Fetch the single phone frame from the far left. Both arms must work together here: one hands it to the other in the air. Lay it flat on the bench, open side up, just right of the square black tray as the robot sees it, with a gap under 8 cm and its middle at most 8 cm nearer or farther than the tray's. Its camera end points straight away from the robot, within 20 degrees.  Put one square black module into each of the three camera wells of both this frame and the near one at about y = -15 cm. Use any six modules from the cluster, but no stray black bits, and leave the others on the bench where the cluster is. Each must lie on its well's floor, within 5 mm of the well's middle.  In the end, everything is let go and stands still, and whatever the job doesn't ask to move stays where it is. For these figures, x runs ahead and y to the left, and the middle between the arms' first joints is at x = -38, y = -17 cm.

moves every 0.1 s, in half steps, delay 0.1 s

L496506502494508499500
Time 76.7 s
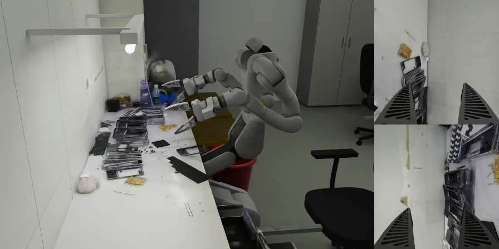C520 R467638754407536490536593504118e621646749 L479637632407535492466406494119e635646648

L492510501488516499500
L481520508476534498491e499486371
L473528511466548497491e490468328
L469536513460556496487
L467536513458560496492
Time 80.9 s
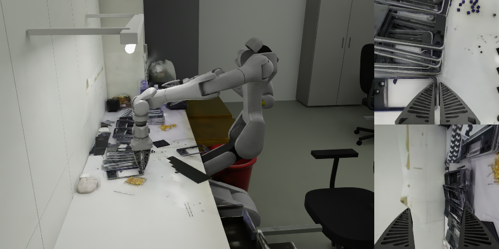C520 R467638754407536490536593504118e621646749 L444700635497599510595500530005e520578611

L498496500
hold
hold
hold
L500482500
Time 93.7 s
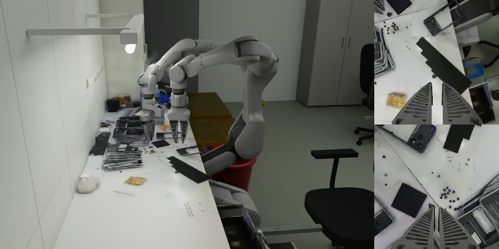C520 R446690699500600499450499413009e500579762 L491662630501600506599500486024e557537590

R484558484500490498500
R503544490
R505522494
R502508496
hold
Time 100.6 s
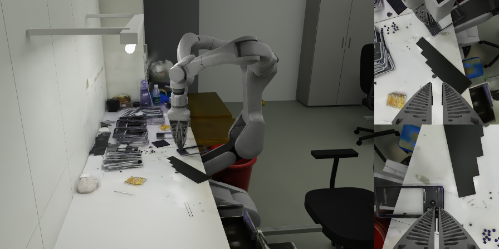C520 R491697687501600500410501456005e500569754 L491662630501600506599500486024e557537590

R500510496
R500512496
R501510494
R501504494
R501502494
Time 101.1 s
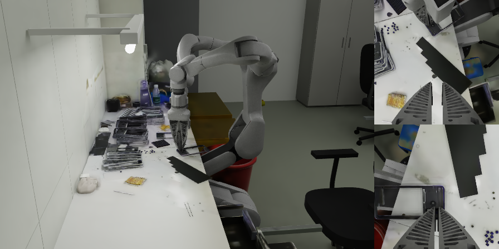C520 R491699687501600501410501457005e500570754 L491662630501600506599500486024e557537590

R500502496
R500500496
R500500496
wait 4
R500500500500500502514
hold
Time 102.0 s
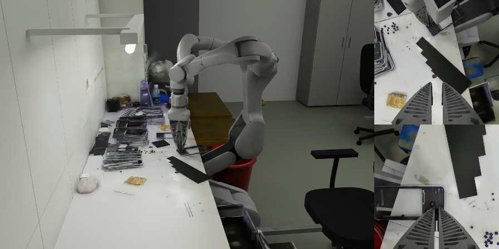C520 R491699687500600500410500456007e500570754 L491662630501600506599500486024e557537590

R502494502
R502488500500500500495
R498474500500500500495
R494462499500500500495
R462458502500494500500
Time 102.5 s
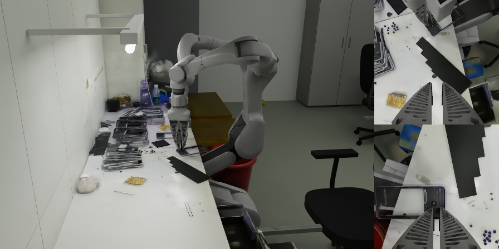C520 R491696687500600500410500455012e500568754 L491662630501600506599500486024e557537590

R431462505500488502500
R393476507498482504500
R379488508498478502500
R370494509498478502500
R375498507500478500500
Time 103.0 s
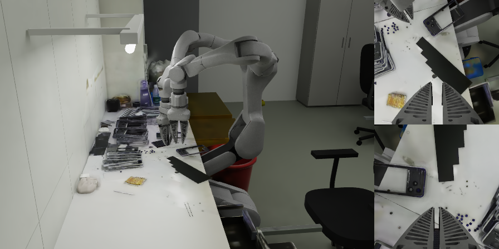C520 R469690690500600500418500443011e501566756 L491662630501600506599500486024e557537590

R381502508500478500500
R383506508498476500500
R415532505498482500500
R449556503500490500500
R484556498
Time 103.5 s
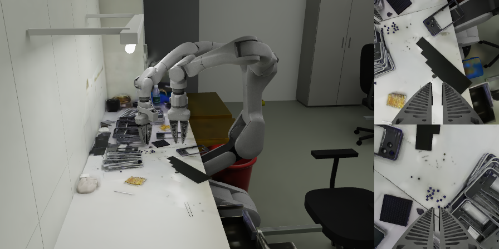C520 R442693692499600500429499429011e501581750 L491662630501600506599500486024e557537590

R500546496
R502524496
R500508496
R498502498
hold
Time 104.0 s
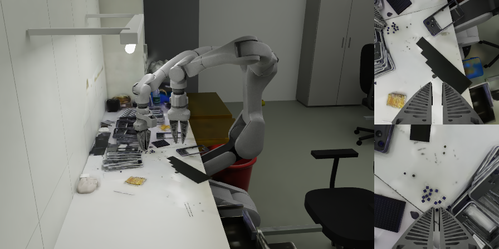C520 R441700692500600500430500428011e502591746 L491662630501600506599500486024e557537590

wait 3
R500502500
R500504500
R500506500
R500508500
R500506500
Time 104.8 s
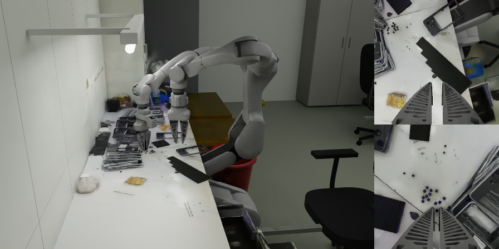C520 R441701692500600500430500428011e503591746 L491662630501600506599500486024e557537590

hold
R500502500498500500495
R500502500498500500495
R500500500500500500495
R500500500500500500495
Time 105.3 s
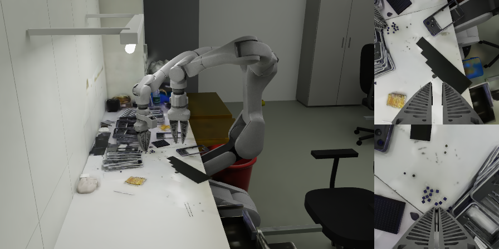C520 R441701692500600500431500428005e502591746 L491662630501600506599500486024e557537590

R500500500500500500495
R500500500500500500495
R500500500500500500508
R502482500
R502464500
R518444500500506500500
R538432498500510500500
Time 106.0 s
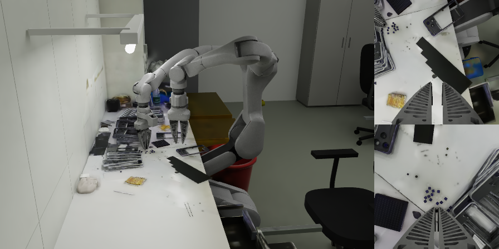C520 R443698693501600501431501428005e502587748 L491662630501600506599500486024e557537590

R575448496500516502500
R601470494500522504500
R621484498500522502500
R621488500500522502500
R623492501500524500500
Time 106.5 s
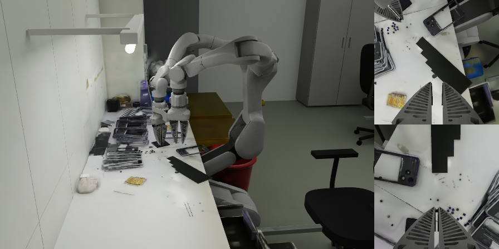C520 R467691691500600500420500440005e500567757 L491662630501600506599500486024e557537590

R625492501502524500500
R610502503502520500500
R596514506502516500500
R558528506502510500500
R525536507
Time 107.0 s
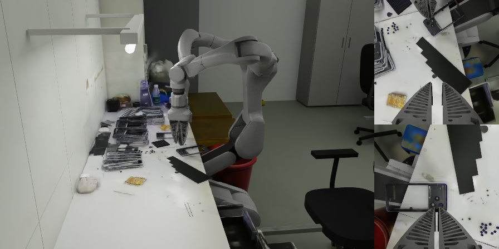C520 R493692689500600499411500455005e501564758 L491662630501600506599500486024e557537590

R510522503
R504508504
hold
hold
R498506504
R498512504
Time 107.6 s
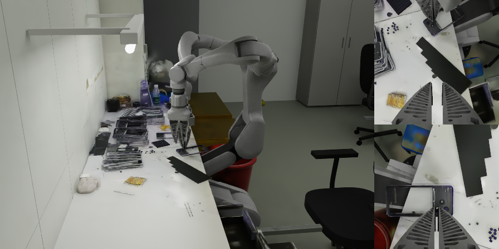C520 R496695690500600500411500455005e500567757 L491662630501600506599500486024e557537590

R498512502
R498508500
R498508500
R498510498
R498510498
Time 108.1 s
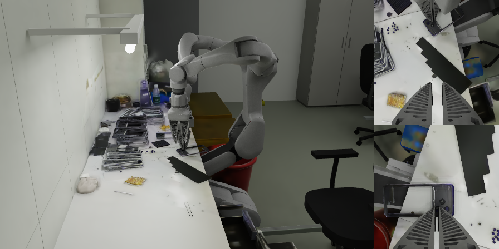C520 R495698691500600500410500456005e500569757 L491662630501600506599500486024e557537590

R498508498
R500504498
hold
hold
hold
R500500496
R500500496
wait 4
R500500498500502500514
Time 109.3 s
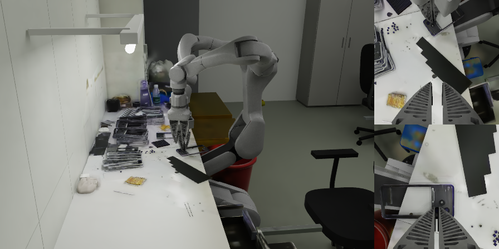C520 R495699690500600500410500456005e500570757 L491662630501600506599500486024e557537590

hold
R500494500
R500488502500500500495
R498474502500500500495
R496462502500500500495
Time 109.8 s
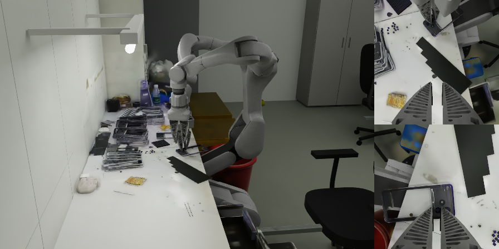C520 R495698690500600500410500456014e500569757 L491662630501600506599500486024e557537590

R464458502500508500500
R433462505500514502500
R393476501500520502500
R377492503500524502500
R371498503500526502500
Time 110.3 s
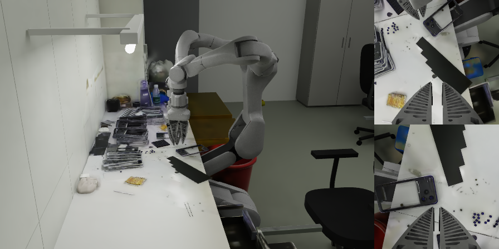C520 R480690690500600500406500466012e500566757 L491662630501600506599500486024e557537590

R377502503500524500500
R375504501500524500500
R379506500500524500500e505572450
R414530499500518500500e509580453
R450556497498512498500
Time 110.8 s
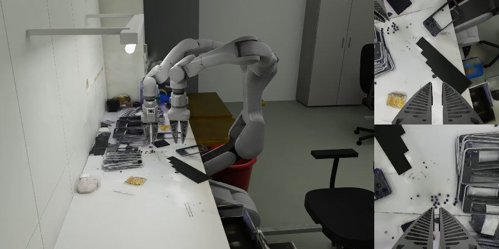C520 R448690692499600500401499486012e501577749 L491662630501600506599500486024e557537590

R482556498
R498546498
R504524500
R502510502
hold
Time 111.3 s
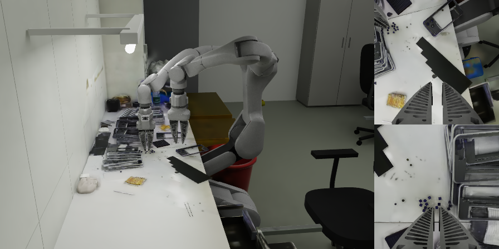C520 R444700691500600500401500490012e503589743 L491662630501600506599500486024e557537590

hold
R500504502
R500506502502498502500
R500506500
R502506500
R500504502
R500504502
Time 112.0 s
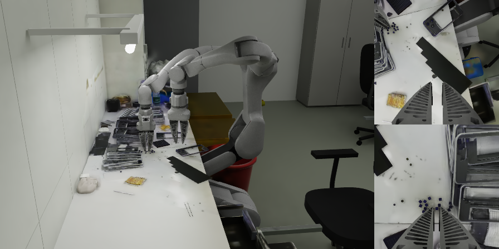C520 R444701691500600500401500489012e503589743 L491662630501600506599500486024e557537590

R498502502500500500495
R500502502500500500495
R498502502500500500495
R500502502500500500495
hold
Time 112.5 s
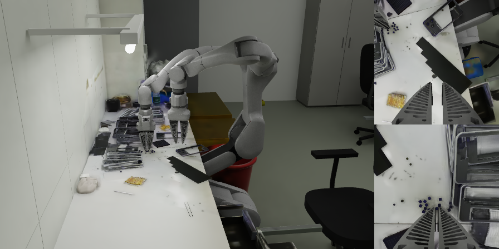C520 R444701691500600500401500489005e503589743 L491662630501600506599500486024e557537590

hold
R500502502500500500508
hold
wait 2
R500484502
R500468502
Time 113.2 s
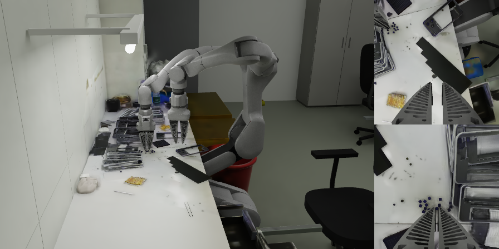C520 R444701691500600500401500488005e503588744 L491662630501600506599500486024e557537590

R516446500500498500500
R535434494500494500500
R567450493500486502500
R596472490500480502500
R615484492500478500500
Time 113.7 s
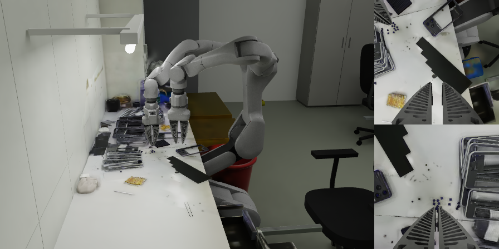C520 R455692690499600500402499480005e500576750 L491662630501600506599500486024e557537590

R618490490500478500500
R620492490500476498500
R620494490500476498500
R604504491500480500500e499504506
R589514495502482500500e498518500
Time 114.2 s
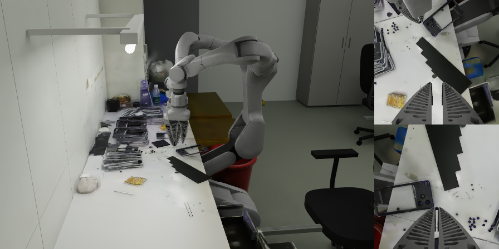C520 R485690686500600499408500461005e500568755 L491662630501600506599500486024e557537590

R554528502502490500500
R522534502
R508522501
R504508502
hold
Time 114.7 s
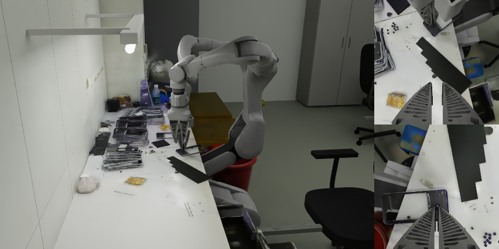C520 R494696685500600500411500455005e500572755 L491662630501600506599500486024e557537590

hold
hold
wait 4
R498502498500490498500
R496504498500482498500
R499506494500488500500
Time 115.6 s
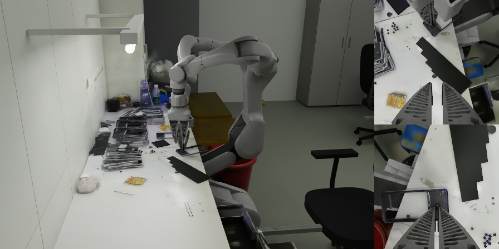C520 R494696686500600501413500451005e500572755 L491662630501600506599500486024e557537590

R500506496
R500508498
R500510500
R500512498
R502512498
